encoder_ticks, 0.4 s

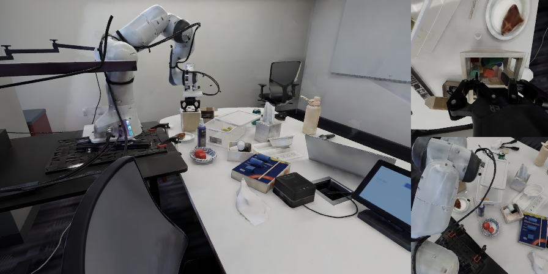R joints 19 55 25 -98 -36 146 -12, 475 439 117, 0 0 -100, -97 26 0, 68. Camera -42 -1002 580, 37 84 -39, 92 -40 0
2261,2673,2327,927,1641,3704,1908,68

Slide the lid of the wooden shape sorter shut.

2260,2666,2329,921,1643,3699,1909,68
